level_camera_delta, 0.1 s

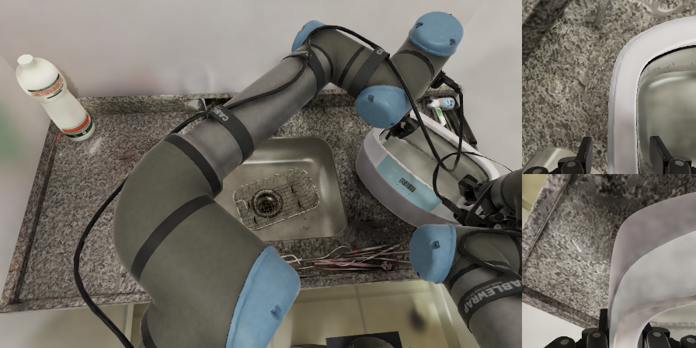R 499 614 254, 30 92 26, -67 0 75, 25. L 326 620 460, 14 98 13, 67 1 -74, 52. Camera 760, 4 89 46, 100 -5 0

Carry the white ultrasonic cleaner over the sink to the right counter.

R500500500500500500475 L501500498499500500500
